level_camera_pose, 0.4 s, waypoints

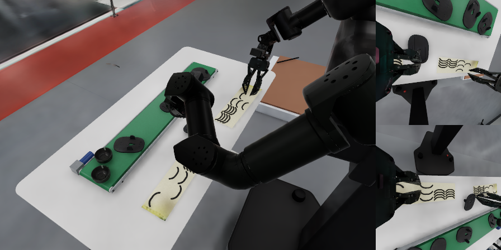R 287 748 939, -27 88 -39, -83 0 56, 19. L 74 732 714, 44 85 28, 82 -26 -50, 4. Camera 799, 0 72 70, 100 0 0
R572687485473588461417500556019 L518683429544585528582474450004

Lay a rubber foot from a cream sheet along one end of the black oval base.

R572687485474588461417500556019 L519685428544585528582474450000
